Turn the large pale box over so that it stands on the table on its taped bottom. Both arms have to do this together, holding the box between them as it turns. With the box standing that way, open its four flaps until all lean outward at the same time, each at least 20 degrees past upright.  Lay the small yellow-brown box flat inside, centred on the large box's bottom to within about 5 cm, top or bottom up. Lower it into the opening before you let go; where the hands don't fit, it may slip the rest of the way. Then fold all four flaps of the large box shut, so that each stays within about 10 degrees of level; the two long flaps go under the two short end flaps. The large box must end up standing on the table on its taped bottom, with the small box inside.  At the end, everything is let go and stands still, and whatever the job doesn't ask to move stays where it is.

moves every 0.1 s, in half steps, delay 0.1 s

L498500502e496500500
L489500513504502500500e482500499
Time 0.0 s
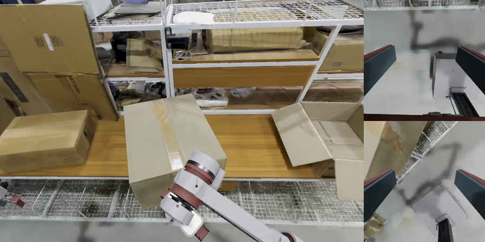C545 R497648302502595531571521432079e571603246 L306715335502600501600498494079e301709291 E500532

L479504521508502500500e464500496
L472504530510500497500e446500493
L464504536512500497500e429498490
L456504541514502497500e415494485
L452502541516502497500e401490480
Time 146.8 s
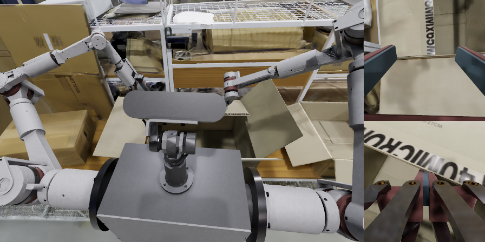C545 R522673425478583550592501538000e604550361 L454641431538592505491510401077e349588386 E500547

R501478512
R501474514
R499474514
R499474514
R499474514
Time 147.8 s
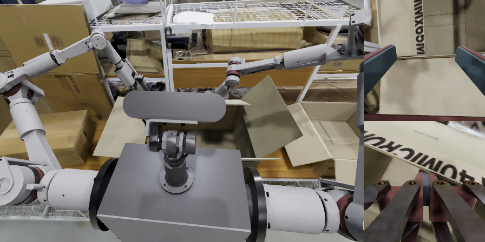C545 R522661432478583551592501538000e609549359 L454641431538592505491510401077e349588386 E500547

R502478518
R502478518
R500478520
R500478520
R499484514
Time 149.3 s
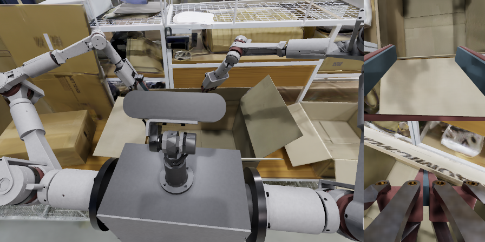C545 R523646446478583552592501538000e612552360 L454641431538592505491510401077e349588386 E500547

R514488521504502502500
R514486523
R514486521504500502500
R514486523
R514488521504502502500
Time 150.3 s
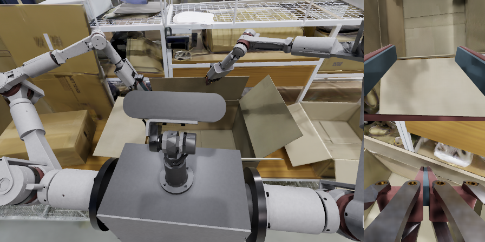C545 R528640458477578558593501536000e615554361 L454641431538592505491510401077e349588386 E500547

R501492526506502501500
R501492526
R501492528504502502500
R500496518
R500500516
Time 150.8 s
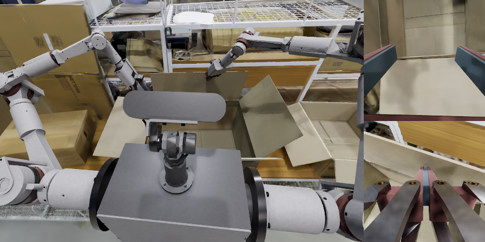C545 R529638465477575562594500535000e614555362 L454641431538592505491510401077e349588386 E500547

R501500524504502502500
R501500528504504502500
R501500528504504502500
R501500528
R501500528502502500500
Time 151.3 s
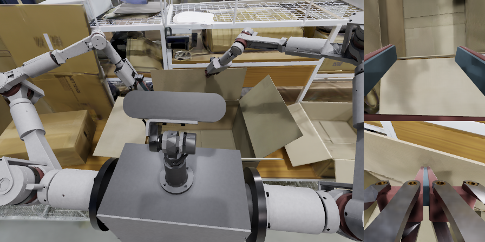C545 R529637472477573565595501532000e612557364 L454641431538592505491510401077e349588386 E500547

R499500528504502502500
R501502526504502502500
R501504524504504500500
R501506526504504500500
R501508526502504502500
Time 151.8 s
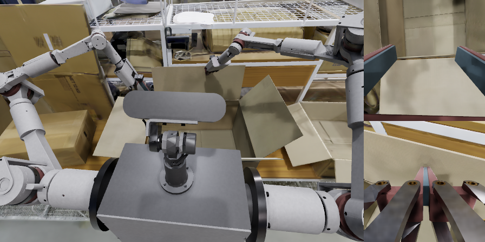C545 R529638479479570568596500530000e610559367 L454641431538592505491510401077e349588386 E500547

R501508526502504502500
R501510528504502502500
R501510528504502502500
R501510526502504500500
R501508526502504500500
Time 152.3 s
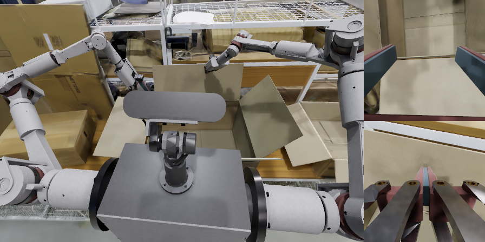C545 R530640487480568571596501527000e607563370 L454641431538592505491510401077e349588386 E500547

R499510524504504502500
R501512524
R501514524504504500500
R501516524
R500512518502502500500
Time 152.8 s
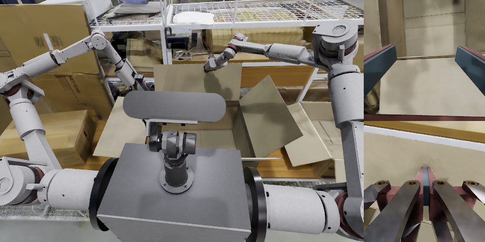C545 R530643494482565574597501523000e603566372 L454641431538592505491510401077e349588386 E500547

R500496504502502500539
R499482490500500500539
R498476484500500500532
R498476482500500500512
R500476484
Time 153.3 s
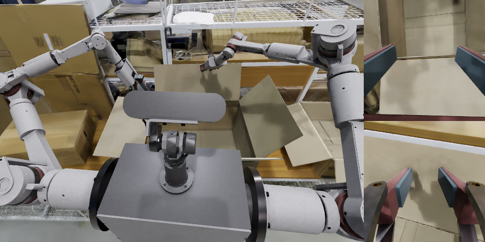C545 R530640493483564575598500522039e602565372 L454641431538592505491510401077e349588386 E500547

R500476484
R500476484
R499484492
R499484492500500500540
R501480486500500500540
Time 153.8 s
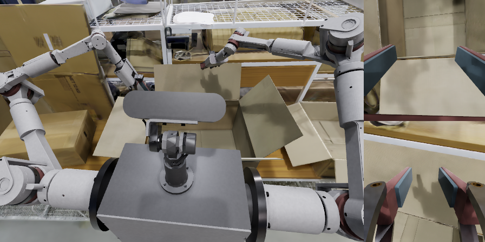C545 R530635490483564575598500522045e604560369 L454641431538592505491510401077e349588386 E500547

R500474484502500500528
R498474484502500500510
R498476484
R500476484
R500476484
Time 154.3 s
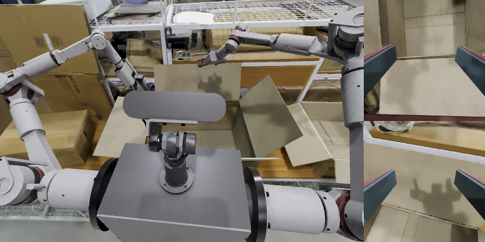C545 R530629486483564575598500522078e605556366 L454641431538592505491510401077e349588386 E500547

R499484490
R500494498
hold
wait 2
R502500498e504500500
R510500495498498498500e508500497
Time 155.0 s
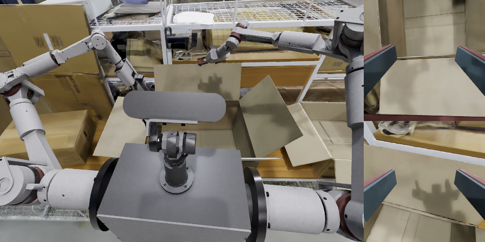C545 R530626484483564575598500522078e606554364 L454641431538592505491510401077e349588386 E500547

R519500492495496494500e512498497
R531498491495496490500e517498494
R539498486495496486500e521498492
R542498479493492487500e527496489
R545498473490490485500e533494485
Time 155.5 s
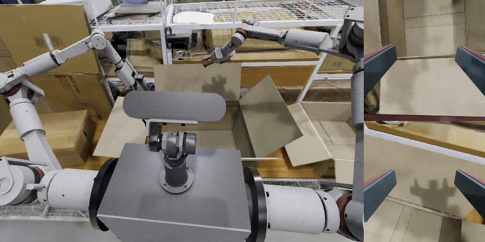C545 R537627481486569571596493526078e610554363 L454641431538592505491510401077e349588386 E500547

R551498470490488483500e535496484
R552496462488484483500e538496482
R556496458486482483500e540496480
R551494452484480484500e542496477
R551494446484476486500e544496475
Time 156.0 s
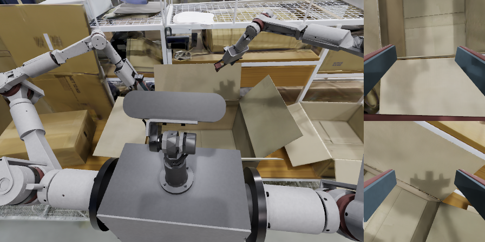C545 R551627471488579560589481542078e620553358 L454641431538592505491510401077e349588386 E500547

R546492443485474488500e545496473
R546490439485472488500e545498471
R539486436487468489500e545500471
R537484434487466491500e547502469
R533484430487464493500e543502469
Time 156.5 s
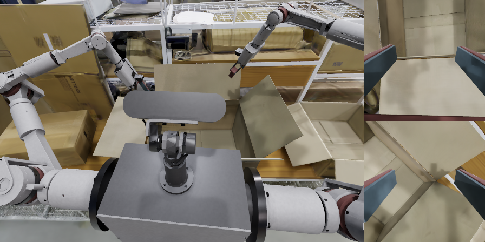C545 R562625454484588544570479568078e631552351 L454641431538592505491510401077e349588386 E500547

R529482431488464497500e541502470
R525480431490464499500e539504470
R523478433492464501500e537504472
R519478436492464501500e533506472
R516478442494468503500e530506477
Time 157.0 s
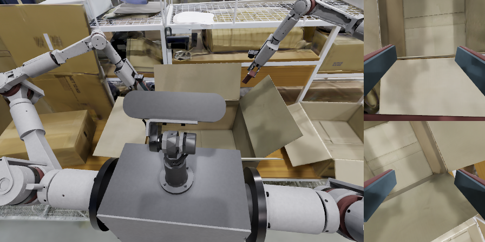C545 R569620435474593527541485590078e641553343 L454641431538592505491510401077e349588386 E500547

R513478448496470504500e528506477
R513480450498472502500e524506479
R510482459498478502500e520504482
R507486467498482504500e515504486
R508490477500486504500e513502489
